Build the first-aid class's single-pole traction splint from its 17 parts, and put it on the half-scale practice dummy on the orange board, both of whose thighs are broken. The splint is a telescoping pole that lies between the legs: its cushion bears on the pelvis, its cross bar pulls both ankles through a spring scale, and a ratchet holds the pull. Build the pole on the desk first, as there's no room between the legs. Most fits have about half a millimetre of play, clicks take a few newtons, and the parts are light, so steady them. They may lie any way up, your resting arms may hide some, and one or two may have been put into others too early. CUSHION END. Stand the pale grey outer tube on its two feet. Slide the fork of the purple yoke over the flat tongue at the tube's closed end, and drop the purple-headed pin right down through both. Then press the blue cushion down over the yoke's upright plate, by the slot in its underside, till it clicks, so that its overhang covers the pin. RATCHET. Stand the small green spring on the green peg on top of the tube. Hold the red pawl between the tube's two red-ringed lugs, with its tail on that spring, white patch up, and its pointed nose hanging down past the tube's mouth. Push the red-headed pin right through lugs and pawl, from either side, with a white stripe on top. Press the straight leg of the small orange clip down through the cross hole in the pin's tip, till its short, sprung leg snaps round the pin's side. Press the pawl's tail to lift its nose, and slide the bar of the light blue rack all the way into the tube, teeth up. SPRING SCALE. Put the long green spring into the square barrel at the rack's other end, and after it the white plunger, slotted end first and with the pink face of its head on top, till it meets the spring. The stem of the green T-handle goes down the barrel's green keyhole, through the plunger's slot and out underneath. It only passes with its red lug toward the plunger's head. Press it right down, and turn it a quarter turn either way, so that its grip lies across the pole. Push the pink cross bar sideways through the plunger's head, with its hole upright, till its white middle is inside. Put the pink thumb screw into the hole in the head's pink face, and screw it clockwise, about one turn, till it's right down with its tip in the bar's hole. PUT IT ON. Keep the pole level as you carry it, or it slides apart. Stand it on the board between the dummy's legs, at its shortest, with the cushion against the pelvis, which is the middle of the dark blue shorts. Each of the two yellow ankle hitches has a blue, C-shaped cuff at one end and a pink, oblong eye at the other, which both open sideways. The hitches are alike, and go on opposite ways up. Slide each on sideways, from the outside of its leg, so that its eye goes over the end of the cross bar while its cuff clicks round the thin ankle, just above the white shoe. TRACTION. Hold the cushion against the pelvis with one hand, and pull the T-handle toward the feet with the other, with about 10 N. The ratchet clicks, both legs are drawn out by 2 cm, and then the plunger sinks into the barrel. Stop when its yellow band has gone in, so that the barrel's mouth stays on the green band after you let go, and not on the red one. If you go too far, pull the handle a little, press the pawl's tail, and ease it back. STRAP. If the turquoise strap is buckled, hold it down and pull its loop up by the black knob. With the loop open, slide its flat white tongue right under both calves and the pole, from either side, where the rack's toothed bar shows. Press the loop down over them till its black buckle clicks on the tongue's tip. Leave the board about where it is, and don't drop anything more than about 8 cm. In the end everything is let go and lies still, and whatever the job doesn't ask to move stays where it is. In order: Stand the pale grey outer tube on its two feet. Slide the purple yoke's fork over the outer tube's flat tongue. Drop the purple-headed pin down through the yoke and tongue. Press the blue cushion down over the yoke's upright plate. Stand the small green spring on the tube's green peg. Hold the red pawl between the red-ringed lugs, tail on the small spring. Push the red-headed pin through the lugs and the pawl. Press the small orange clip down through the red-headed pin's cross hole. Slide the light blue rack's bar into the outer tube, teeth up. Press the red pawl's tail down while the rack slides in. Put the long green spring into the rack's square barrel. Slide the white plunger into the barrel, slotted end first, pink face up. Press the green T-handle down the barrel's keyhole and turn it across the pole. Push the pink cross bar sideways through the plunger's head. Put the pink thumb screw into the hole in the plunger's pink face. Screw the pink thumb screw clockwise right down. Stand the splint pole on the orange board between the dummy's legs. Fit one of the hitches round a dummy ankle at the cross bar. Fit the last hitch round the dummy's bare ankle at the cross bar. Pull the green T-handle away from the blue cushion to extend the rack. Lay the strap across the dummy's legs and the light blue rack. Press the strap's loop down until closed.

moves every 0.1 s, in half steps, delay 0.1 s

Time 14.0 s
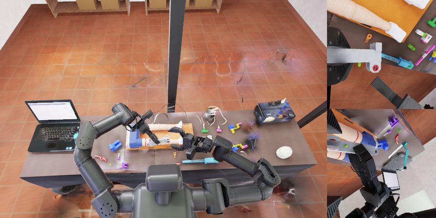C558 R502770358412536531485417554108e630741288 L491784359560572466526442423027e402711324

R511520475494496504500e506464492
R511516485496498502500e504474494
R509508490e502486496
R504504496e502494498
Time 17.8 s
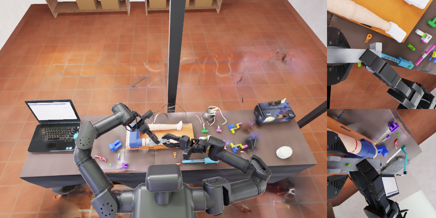C558 R496784362410534528487419557040e625750296 L491784359560572466526442423027e402711324

R496502502
R496502502
R496504502
R496504504
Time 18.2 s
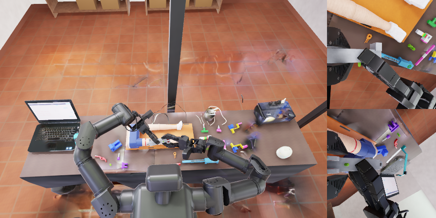C558 R495784362410534528487419557040e625750296 L491784359560572466526442423027e402711324

R498502504
R498502502
hold
R498502502500500500484
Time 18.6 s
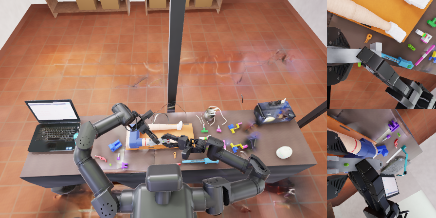C558 R495785363410534528487419557040e624751297 L491784359560572466526442423027e402711324

R500500502500500500484
R500500502500500500488
hold
hold
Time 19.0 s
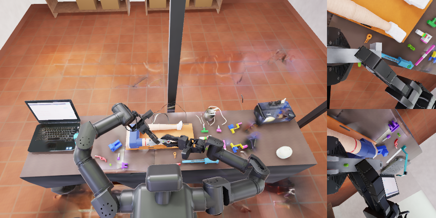C558 R495785363410534528487419557026e624751297 L491784359560572466526442423027e402711324

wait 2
R500500500500500500489
R500500500500500500489
R500500500500500500489
hold
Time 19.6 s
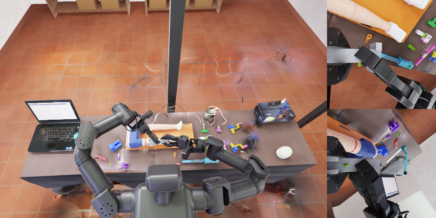C558 R495785363410534528487419557026e624751297 L491784359560572466526442423027e402711324

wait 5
L500500500500500500514
L500500500500500500514
L500500500500500500512
L500500500500500500505
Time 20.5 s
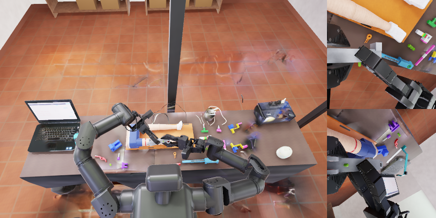C558 R495785363410534528487419557026e624751297 L491784359560572466526442423038e402711324

hold
hold
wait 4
L490488505
L481474511
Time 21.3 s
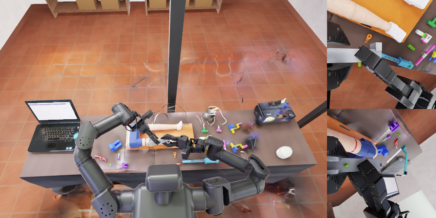C558 R495785363410534528487419557026e624751297 L490784359560572466526442423039e401710324

L469454522
L460442528
L463428526502498500516
L471418522502498500516
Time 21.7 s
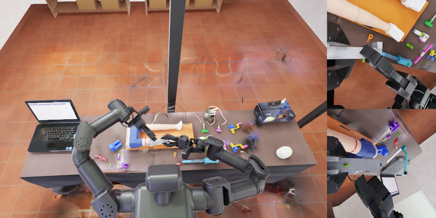C558 R495785363410534528487419557026e624751297 L484773362560572465526442423043e401706322

L485448515502500500512
L496482508502500500505
hold
hold
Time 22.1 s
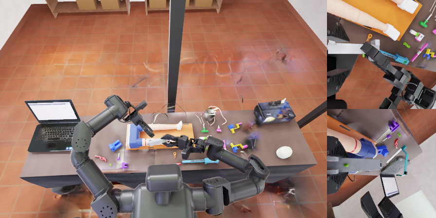C558 R495785363410534528487419557026e624752297 L482766364560573466525443422055e402702321

hold
R498504502496502502490e498502502
R492514508484506505490e494510508
R481530513470514506490e487518517
R471552510458518504490e481522525
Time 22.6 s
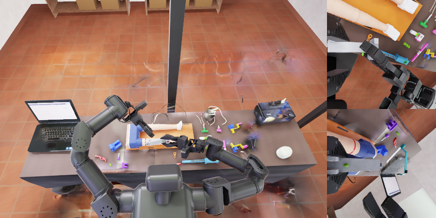C558 R493788365411536529492426567026e623753299 L482766364560573466526443422055e402702321

R462574494448516501490e474526533
R457594474440514499490e468528538
R459610452436512491490e466524540
R464616428439506485490e464520542
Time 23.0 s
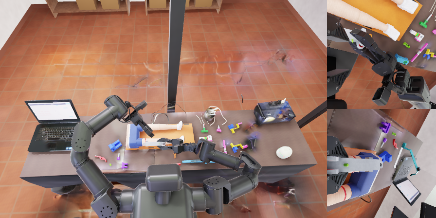C558 R486808360415549521500461592026e617758305 L482766364560573466526443422055e402702321

R471608410445500481490e466516538
R485594409453498479490e470512534
R492568421463496482490e477506527
R499540452479496489490e485502517
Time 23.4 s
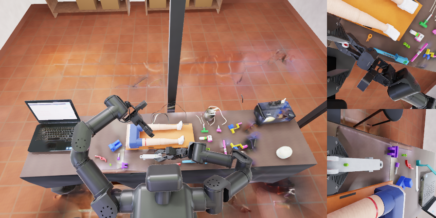C558 R482827342423564500497496600026e612761311 L482766364560573466526443422055e402702321

R499516484492498496490e494500508
R502504500
hold
hold
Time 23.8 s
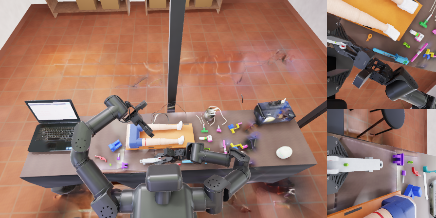C558 R482829339424565497496500600026e610761313 L482766364560573466526443422055e402702321

hold
R500502500
R500504500
R500506500
R500506500
R498506500
R498506500
R498506498
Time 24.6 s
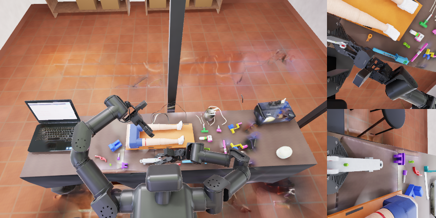C558 R482830340424565497496500600026e610762313 L482766364560573466526443422055e402702321

R500506498
R498506498
R498504500
hold
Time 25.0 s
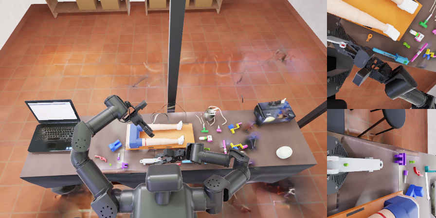C558 R482831339424565497496500600026e610762313 L482766364560573466526443422055e401702320

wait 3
L501480486
L502460472
L501470480
L500490494
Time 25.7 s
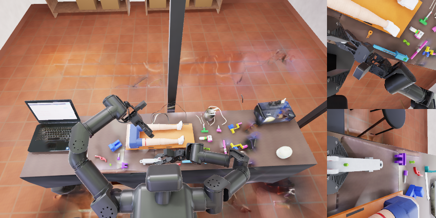C558 R482831339424565497496500600026e610762313 L482761361560572466525442422055e400700319

hold
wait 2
L494502506502498500500e498500498
L477506521506496498500e486502491
L450508541514492497500e471508480
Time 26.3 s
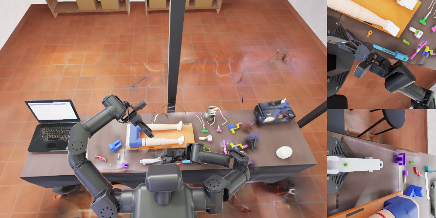C558 R482831339424565497496500600026e610762313 L480762362561573468526444421055e398700317

L421512558520488495500e456514470
L396516564524486493500e444518459
L372524561526486493500e437526448
L353532552530488496500e431534438
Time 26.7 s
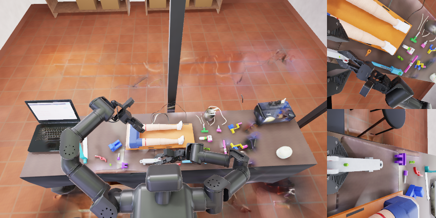C558 R482831339424565497496500600026e610762313 L460765375565574487531457415055e388704309

L342542537530490496500e430542428
L341554513528492496500e432552422
L344570489528494496500e437562414
L358582462526498495500e443572409
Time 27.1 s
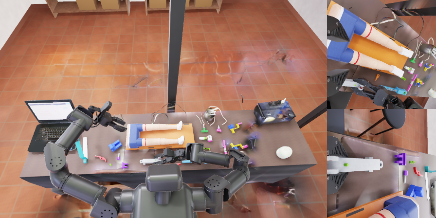C558 R482831339424565497496500600026e610762313 L427776380567573508535477409055e375715294

L381596437520504497500e455578409
L410604419518510495500e467584414
L439610405516514493500e477588417
L468614394515516491500e488590419
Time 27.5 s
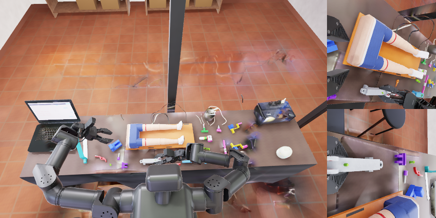C558 R482831339424565497496500600026e610762313 L407796364570570514528490405055e367731276

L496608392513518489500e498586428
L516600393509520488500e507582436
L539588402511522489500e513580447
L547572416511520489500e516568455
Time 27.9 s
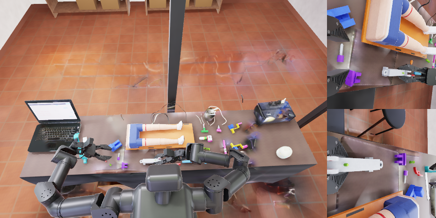C558 R482831339424565497496500600026e610762313 L409817343576564509514497401055e367747263

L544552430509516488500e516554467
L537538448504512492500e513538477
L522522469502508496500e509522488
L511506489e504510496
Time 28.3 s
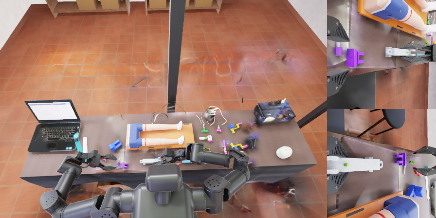C558 R482831339424565497496500600026e610762313 L416826332580560504505501400055e370756257

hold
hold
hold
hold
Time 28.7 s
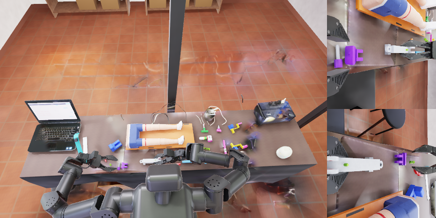C558 R482831339424565497496500600026e610762313 L416826332580559504504501400055e370757257

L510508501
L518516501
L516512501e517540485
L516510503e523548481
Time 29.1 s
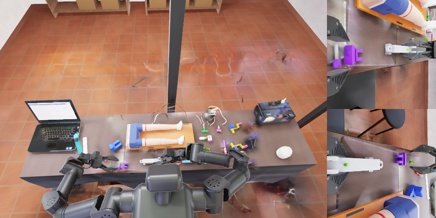C558 R482831339424565497496500600026e610762313 L418829331580560503504500400055e371760256

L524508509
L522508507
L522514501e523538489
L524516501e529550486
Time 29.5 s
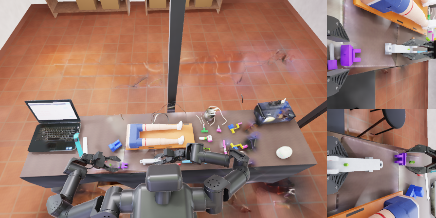C558 R482831339424565497496500600026e610762313 L422832331580560503504500400055e374766254

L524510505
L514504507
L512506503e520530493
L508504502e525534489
